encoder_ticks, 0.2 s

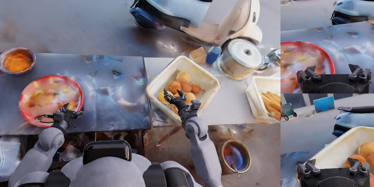R joints -90 41 63 132 79 -41 17, 473 -357 269, 91 9 -41, 3 -99 -16, 86. L joints 78 -54 -22 -129 -43 42 -21, 464 183 108, 81 -22 -54, -25 -97 3, 90. Camera -6 0 1096, 47 -18 -86, -10 -98 16
1020,2519,2763,3553,2950,1578,2237,86,2940,1438,1802,583,1560,2525,1810,90

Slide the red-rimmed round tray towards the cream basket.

1076,2463,2733,3525,3064,1578,2356,85,2803,1565,1919,621,1371,2529,1692,90
